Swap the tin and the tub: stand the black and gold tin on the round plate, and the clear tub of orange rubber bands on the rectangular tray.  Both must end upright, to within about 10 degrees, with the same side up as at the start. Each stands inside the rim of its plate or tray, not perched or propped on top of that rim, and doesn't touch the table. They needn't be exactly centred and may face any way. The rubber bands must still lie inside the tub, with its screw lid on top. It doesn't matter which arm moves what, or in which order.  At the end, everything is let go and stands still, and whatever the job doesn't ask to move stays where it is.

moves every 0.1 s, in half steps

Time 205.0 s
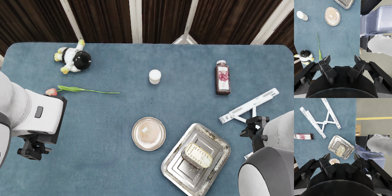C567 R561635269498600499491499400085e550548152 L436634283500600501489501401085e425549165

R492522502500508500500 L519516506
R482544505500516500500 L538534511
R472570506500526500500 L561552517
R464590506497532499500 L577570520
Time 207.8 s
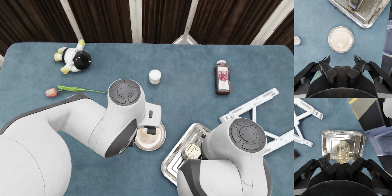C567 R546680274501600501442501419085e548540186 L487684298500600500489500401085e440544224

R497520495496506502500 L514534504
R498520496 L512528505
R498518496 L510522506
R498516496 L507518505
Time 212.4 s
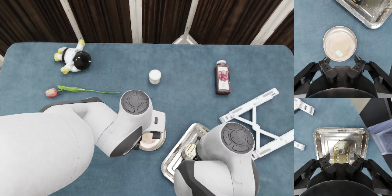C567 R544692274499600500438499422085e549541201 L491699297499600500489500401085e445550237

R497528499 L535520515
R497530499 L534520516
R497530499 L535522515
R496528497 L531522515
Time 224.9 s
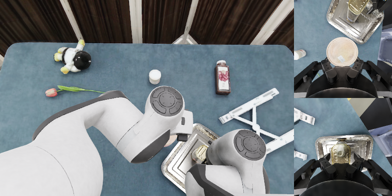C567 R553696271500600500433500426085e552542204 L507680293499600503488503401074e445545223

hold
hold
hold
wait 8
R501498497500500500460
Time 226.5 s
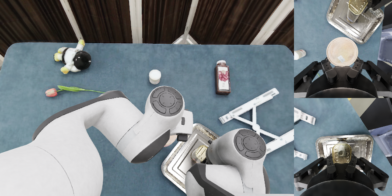C567 R554696271500600500433500425051e552542204 L507680293499600503488503401074e445545223

R501498497500500500460
R501498497500500500460
R501498497500500500460
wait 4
R501476497
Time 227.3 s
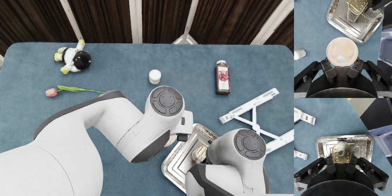C567 R554696271500600500433500425051e552542203 L507680293499600503488503401074e445545223

R501452497
R500424500
R500398504
R496392509
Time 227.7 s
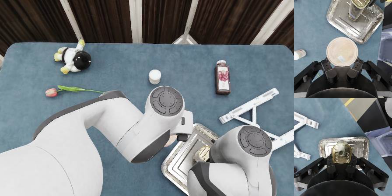C567 R555688270502600497432499426051e549541194 L507680293499600503488503401074e445545223

R507390510506498503490
R519396510507496505490
R530400509506496506490
R519426510504496507490
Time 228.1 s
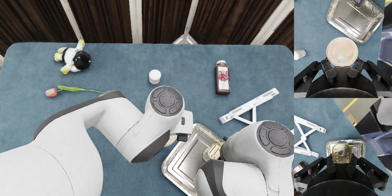C567 R560675269503600498432501427051e547541177 L507680293499600503488503401074e445545223

R536446512504496507490 L512500493
R556464515504496507490 L522500486
R578472514503496505490 L532500480
R569478515500496504490 L532500483
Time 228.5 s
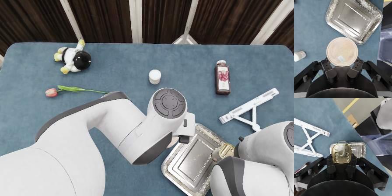C567 R567670268501600500432501427051e546542172 L509680291499600503487503401074e445545223

R577482515501494502490 L540500478
R580484518501494502490 L550498475
R592488518501494502490 L561498469
R577490520499494503490 L556498477
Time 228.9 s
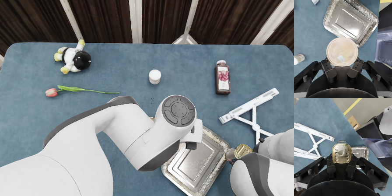C567 R579668267501600501431501427051e547542172 L514679286500600503486503401074e446545222

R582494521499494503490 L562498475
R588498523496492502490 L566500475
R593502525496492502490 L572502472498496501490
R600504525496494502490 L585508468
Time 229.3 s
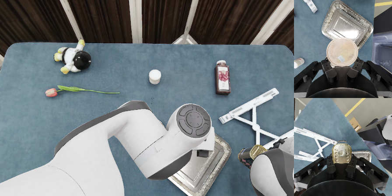C567 R590667267501600501432501427051e548541175 L522678281500600503486503401074e448545221

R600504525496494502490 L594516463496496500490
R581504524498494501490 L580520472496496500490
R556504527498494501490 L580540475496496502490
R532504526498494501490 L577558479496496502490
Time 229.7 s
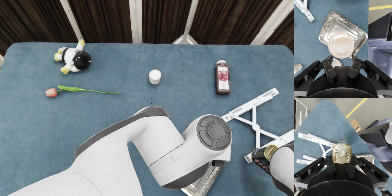C567 R599668267500600501431500428051e551541179 L531678275501600502486502401062e451546223

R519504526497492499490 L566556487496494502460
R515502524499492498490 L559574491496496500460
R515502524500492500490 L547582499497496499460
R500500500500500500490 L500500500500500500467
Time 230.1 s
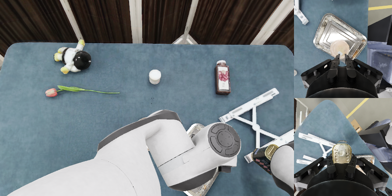C567 R600668267500600500432500427051e551541180 L536685271500600500486500401012e455549227

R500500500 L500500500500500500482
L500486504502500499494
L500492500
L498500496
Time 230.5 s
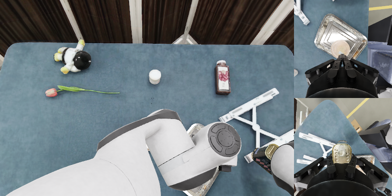C567 R600668267500600500432500427051e552541180 L536684272500600501486501401002e455549227

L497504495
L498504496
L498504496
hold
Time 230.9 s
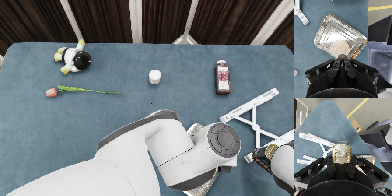C567 R600668267500600500432500427051e552541180 L536684271500600500486500401002e455549227

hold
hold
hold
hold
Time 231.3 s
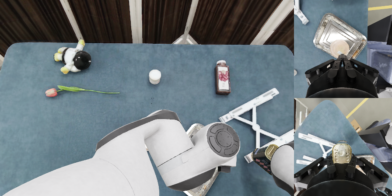C567 R600668267500600500431500427051e552541180 L535684271500600500486500401002e454549227

hold
L490504507500500500540
L480506513500500500540
L468514520500500500540
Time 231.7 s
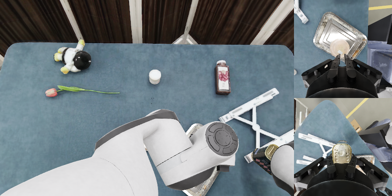C567 R600668267500600500431500427051e552541180 L534685272500600500486500401022e454549228

L461518524500500500540
L468530520502500499540
L476538518501502497540
L491548512503502496531
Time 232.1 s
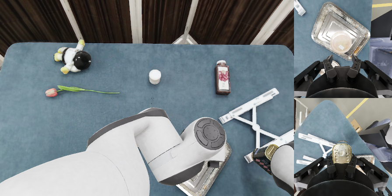C567 R600668267500600500431500427051e552541180 L528688274498600499487498401073e453549229

L501558511503502496518
L507566510503502496505
L511570508
L521566505
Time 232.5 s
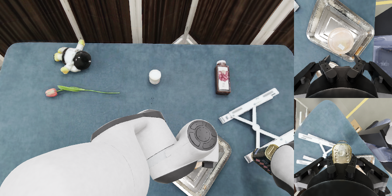C567 R600668267500600500431500427051e552541180 L527695274499600498485498401085e455552233

L530560504
L532542505
L541528508
L544516510504496498500
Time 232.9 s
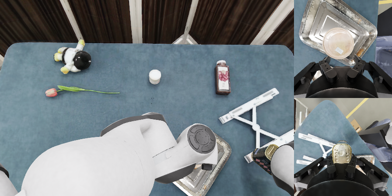C567 R600668267500600500431500427051e552541180 L529700273499600498484498401085e458554236

L545512512505496497500
L542512511504496498500
L540514510
L537514509
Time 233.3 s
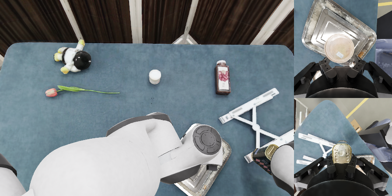C567 R600668267500600500431500427051e552541180 L532699273500600498484498401085e459555236

L536514508
L532514508
L525514509
L519514510
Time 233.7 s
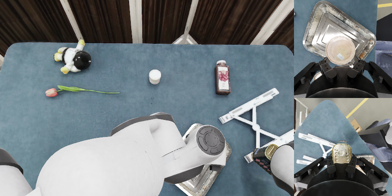C567 R600668267500600500431500427051e551541180 L535699273501600498484498401085e461556237

L516514509
L515514510
L514512508
L510510506
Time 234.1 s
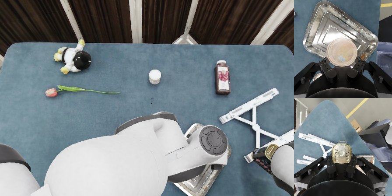C567 R600668267500600500431500427051e551541180 L536701273500600499486499401085e462557238

L506506503
hold
hold
L496494502
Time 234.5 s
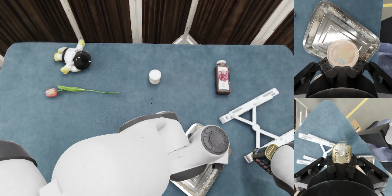C567 R600668267500600500431500427051e551541180 L537702274500600499486499401085e463558238

L496494502
L496494502
L497494499
L497494499
L497494499
L497494499
L497494499
L497494499
L497496499
L496498497
L496500497
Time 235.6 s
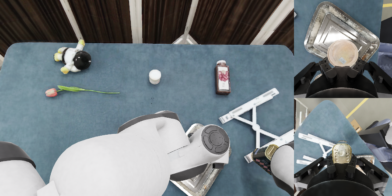C567 R600668267500600500431500427051e551541180 L537701274500600499486499401085e463558238

L496500497
L496502497
L496502497
L496500497
L496500497500500500460
L496500497500500500460
L499500498500500500460
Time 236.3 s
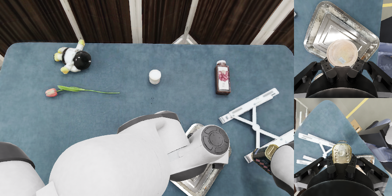C567 R600668267500600500431500427051e551541180 L537701274500600499486499401078e463558238

L499500498500500500460
L500500500500500500460
L500500500500500500460
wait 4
L500482500
L500466500
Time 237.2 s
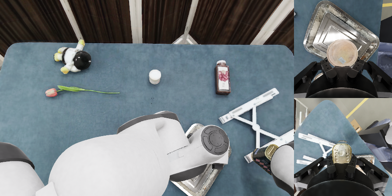C567 R600668267500600500431500427051e551541180 L537701274499600499486499401078e462557237

L502446499
L504432498
L521442493
L538460486
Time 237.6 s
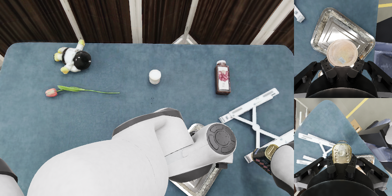C567 R600668267500600500431500427051e551541180 L537693274499600501486501401078e460554234

L537496484
L534524488
L530536493
L527544499
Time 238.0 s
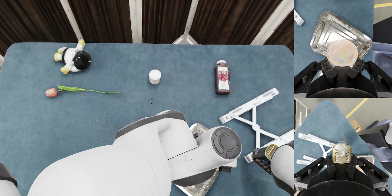C567 R600668267500600500431500427051e551541180 L539693272498600501485501401078e460554234

L527544504
L530542509
L531538511
L533536510
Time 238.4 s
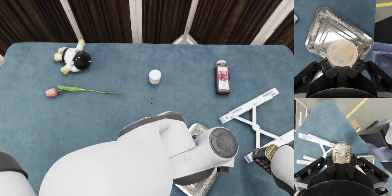C567 R600668267500600500431500427051e551541180 L538697271498600499486499401078e462556235

L531536511
L531534511
L531528511
L531522511
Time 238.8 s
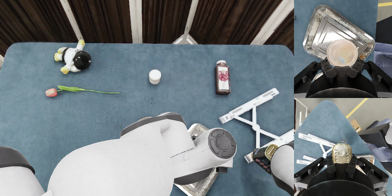C567 R600668267500600500431500427051e551541180 L538699271498600499486499401078e463557237

L532518512
L532516512
L526516511
L517514507
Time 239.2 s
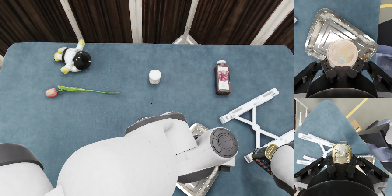C567 R600668267500600500431500427051e551541180 L541701272499600500486499401078e464559238

L508510502
hold
L497502499
L496502497
L496502497
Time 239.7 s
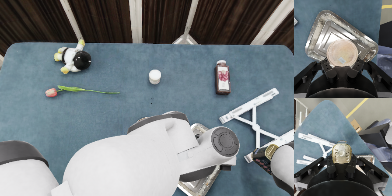C567 R600668267500600500431500427051e551541180 L543701273500600500486500401078e465560239

L496502497502500499514
L496502497502500499507
L496502497502500499507
L495502496500500500505
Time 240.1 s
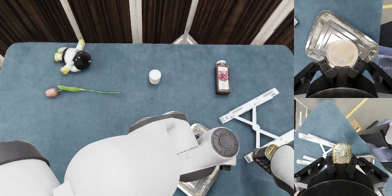C567 R600668267500600500431500427051e551541180 L543702273500600500486500401085e466560239

L494498497
L496494497
L497492499
L497492499
L497492499
L497492499
L497492499
L480486502
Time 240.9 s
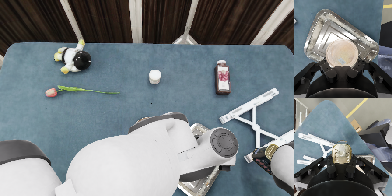C567 R600668267500600500431500427051e551541180 L543702273500600500486500401085e466560239

L465484503
L453460505
L447440506
L453416505
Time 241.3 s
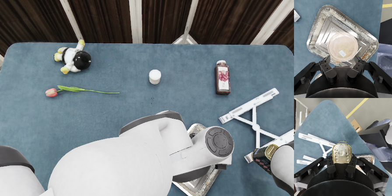C567 R600668267500600500431500427051e551541180 L538698274500600501487501401085e462556236

L458402498
L462400493
R487500505 L443416492
R471500509 L424436494496504502500
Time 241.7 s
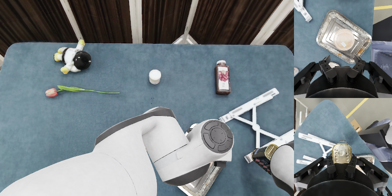C567 R599668267500600500431500427051e551541180 L533685276501600503488503401085e454549227

R459500513 L405454497495504503500
R465500510 L422472495495504503500
R450498516 L420478496494504501500
R435498519 L419480494494504501500
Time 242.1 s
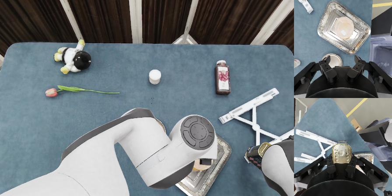C567 R594668269500600500432500427051e550541180 L521680277500600503488503401085e448545220

R420498525500500500490 L410480497494504501500
R434498520 L426484497496504500500
R427498521 L422482499
R421498522 L418480499
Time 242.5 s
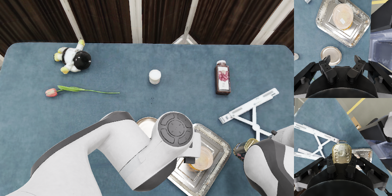C567 R584668272500600500432500426051e549541179 L510678277500600502487502401085e443543214

R410498526 L410478501
R425498520 L425480500
R421498522 L422480499
R419498523 L419478498
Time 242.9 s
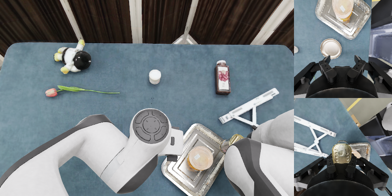C567 R573668275501600500432500426051e548541179 L498676279500600502487502401085e439541208

R411496528 L410478499495504498500
R427496524 L427480499495504498500
R422496529501500502490 L424480498
R420496532 L424480498
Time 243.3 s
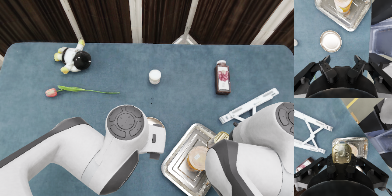C567 R561668278501600501433501426051e547541179 L486674280499600502487502401085e435541202

R409496538 L417480498495504498500
R423498535 L432482496495502498500
R419500535 L432480496
R415504537 L434480495495504498500
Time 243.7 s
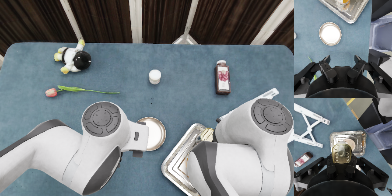C567 R551666281501600503433503426051e546541179 L476673281499600502488502401085e431540197

R405508543495500503490 L427480496495504498500
R419510539495500503490 L442482498496504497500
R413512541493500504490 L442484498496504497500
R411514542493500504490 L442484498497506499500
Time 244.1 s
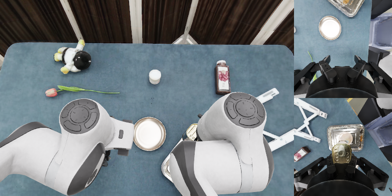C567 R541666284502600503433504426051e545541181 L468671282500600502488502401085e429541193

R400514543493500504490 L437484498496506500500
R415512537493500504490 L446484497496506500500
R412512539493500504490 L447484499496506500500
R410512540493502504490 L449484498496506502500
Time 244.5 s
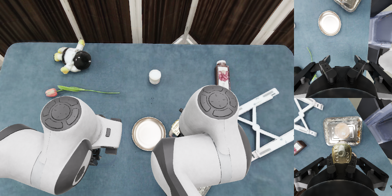C567 R528666288501600503434503425051e545541187 L460670283500600501489502401085e427541189

R402512542493502504490 L445484500496506502500
R417512536494500501490 L455486497496506502500
R417520536494500501490 L460488497498506501500
R416528539493500499490 L462488498498506501500
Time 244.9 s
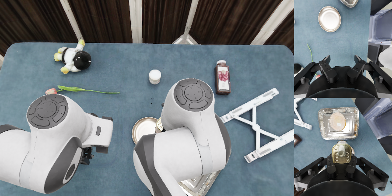C567 R516666291499600503433501426051e544541193 L454669283500600502489502401085e426541187

R411534542493500499490 L462490498496506502500
R428532539495498498490 L469490497496506500500
R438554536 L470490496496506500500
R453568535 L473490496496506500500
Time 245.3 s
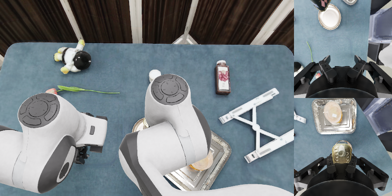C567 R507669294498600502433500426051e544542200 L451668284500600501489502401085e426542186

R462576530 L473490496496506502500
R464574526 L475490495498508501500
R471568522 L479490495498508501500
R477558521 L481492494498506501500
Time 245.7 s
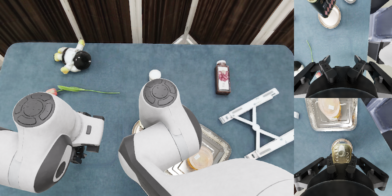C567 R503678295498600501433500426051e544544210 L449668284500600502489502401085e426542186

R484548520 L484492495496506502500
R488542520 L484492495496506502500
R492538518 L484492495496506500500
R492536518 L485492494496506500500
